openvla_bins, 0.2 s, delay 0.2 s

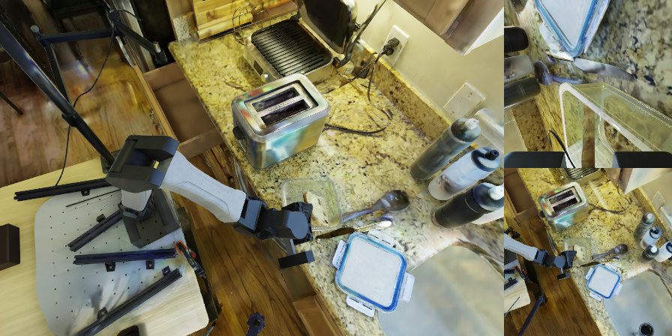R 158 108 775, 75 7 65, -62 41 67, 7. Camera 826, 0 -46 -89

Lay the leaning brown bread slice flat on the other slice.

127 128 129 127 128 128 22
